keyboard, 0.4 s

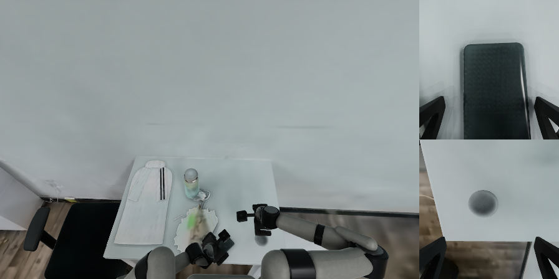R 203 1016 365, 1 100 0, 4 0 100, 89. L 22 1164 313, 44 82 36, 61 2 -79, 89. Camera 1180, -2 75 66, 100 3 0

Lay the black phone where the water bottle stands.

L> d1 f1
